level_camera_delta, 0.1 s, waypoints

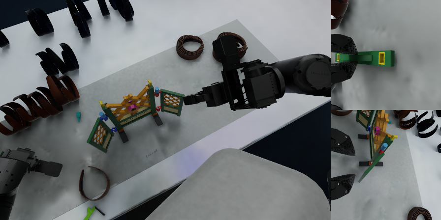R 83 583 281, -45 84 30, 85 29 44, 38. L -575 835 114, -49 87 11, -23 0 -97, 12. Camera 872, 0 93 38, 100 0 0

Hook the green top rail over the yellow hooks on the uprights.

R501501500500500500501 L529433504501527500488
